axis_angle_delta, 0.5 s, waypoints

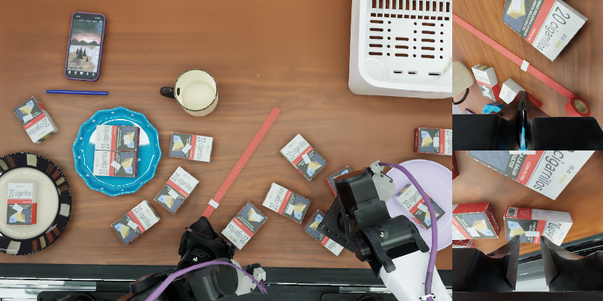R 175 -220 47, 7 1 -100, -53 -85 -4, 30. L 186 40 67, 44 -34 -83, -83 20 -52, 0. Camera 278 -22 844, 8 2 -100, 0 -100 -2

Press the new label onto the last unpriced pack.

right position: -0.1 0.0 -0.5; rotation: 0.23 0.97 0.00 0.2; gripper: 0.0
